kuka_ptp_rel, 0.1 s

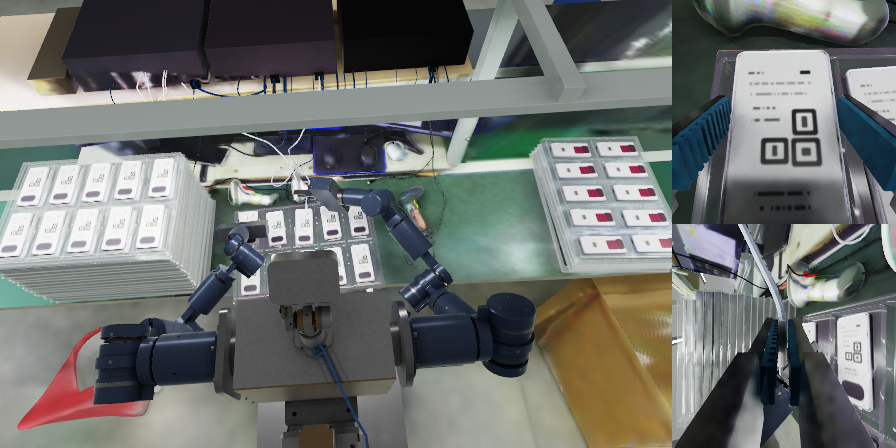R joints 143 -108 59 51 56 -46 -144, 573 54 131, 37 87 -34, 3 -37 -93, 6. L joints -100 -97 138 -100 29 84 -46, 544 242 11, 67 2 -74, 3 -100 0, 62. Camera -197 -49 1278, 49 -1 -87, -6 -100 -2

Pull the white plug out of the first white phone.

R: PTP_REL {A1 0.07, A2 0.40, A3 -0.78, A4 0.06, A5 0.59, A6 0.38, A7 0.27}
R: GRIP(0.0)
L: PTP_REL {A1 0.15, A2 0.04, A3 0.00, A4 0.22, A5 0.09, A6 -0.32, A7 -0.14}
L: GRIP(46.0)
